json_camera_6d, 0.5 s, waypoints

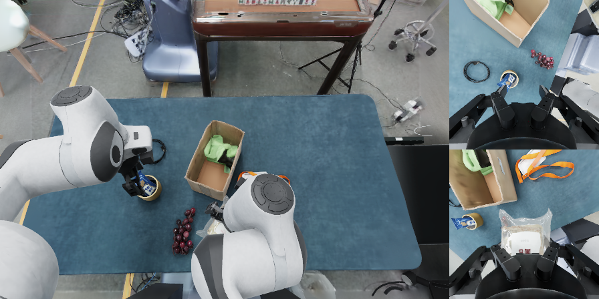R 9 213 641, -20 45 87, 85 52 -7, 74. L -247 87 672, 6 56 83, 26 79 -55, 75. Camera 880, 0 -39 -92
{"right": {"position": [0.009, 0.213, 0.641], "rotation": [0.485, -0.729, 0.483, 0.852, 0.519, -0.072], "gripper": 0.074}, "left": {"position": [-0.247, 0.087, 0.672], "rotation": [0.963, -0.249, 0.102, 0.263, 0.792, -0.550], "gripper": 0.075}}

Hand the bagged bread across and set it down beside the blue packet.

{"right": {"position": [-0.016, 0.196, 0.626], "rotation": [0.702, -0.466, 0.538, 0.620, 0.772, -0.140], "gripper": 0.074}, "left": {"position": [-0.247, 0.089, 0.639], "rotation": [0.848, -0.511, 0.140, 0.467, 0.597, -0.652], "gripper": 0.075}}
